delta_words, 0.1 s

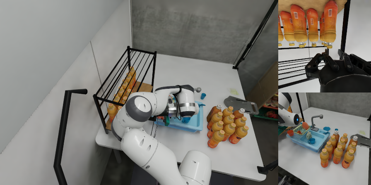R 12 837 565, -99 13 3, -3 0 -100, 52. Camera 1152, 0 76 65, 100 0 0

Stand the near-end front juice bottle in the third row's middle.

R left 3 down 1 away 1 tipaway 0 open 1
